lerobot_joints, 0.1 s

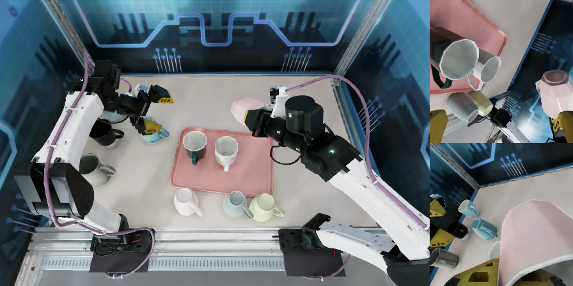R joints 36 60 60 -24 -3 35, 280 -90 318, 71 58 -40, 33 -77 -55, 6. L joints -2 91 86 -65 53 -41, 326 159 261, 17 -79 -58, 39 -49 78, 93. Camera -115 0 850, 50 1 -87, 0 -100 -1
{"right_j1.pos": 35.9, "right_j2.pos": 59.8, "right_j3.pos": 60.2, "right_j4.pos": -24.0, "right_j5.pos": -3.2, "right_j6.pos": 35.0, "right_grip.pos": 6, "left_j1.pos": -1.9, "left_j2.pos": 90.9, "left_j3.pos": 86.0, "left_j4.pos": -65.3, "left_j5.pos": 52.7, "left_j6.pos": -41.0, "left_grip.pos": 100}

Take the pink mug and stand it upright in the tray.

{"right_j1.pos": 34.8, "right_j2.pos": 64.8, "right_j3.pos": 67.5, "right_j4.pos": -38.1, "right_j5.pos": 1.3, "right_j6.pos": 45.2, "right_grip.pos": 0, "left_j1.pos": -2.2, "left_j2.pos": 87.8, "left_j3.pos": 80.4, "left_j4.pos": -58.0, "left_j5.pos": 47.6, "left_j6.pos": -38.5, "left_grip.pos": 100}
